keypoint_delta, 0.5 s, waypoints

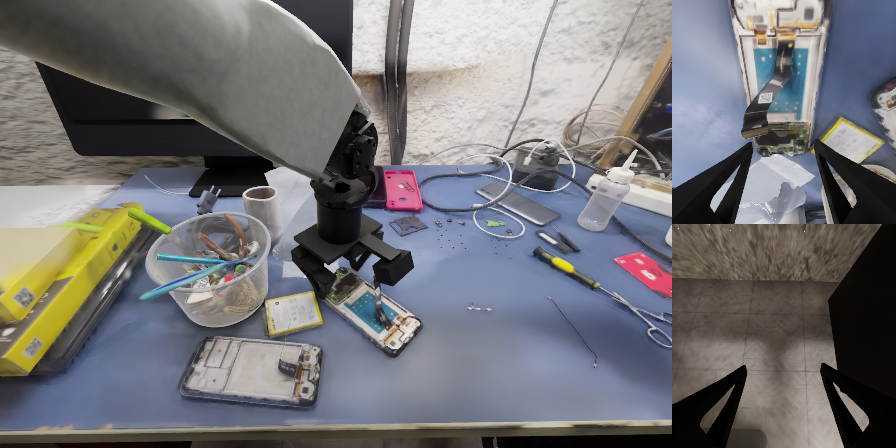R 360 754 274, -1 75 67, 100 -1 4, 89. L 2 339 310, -1 100 0, -71 -1 -71, 73. Base. Camera 362, 0 61 79, 100 1 0

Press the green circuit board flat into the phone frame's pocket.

R500500500 L503496499497501498504500504 B500500500
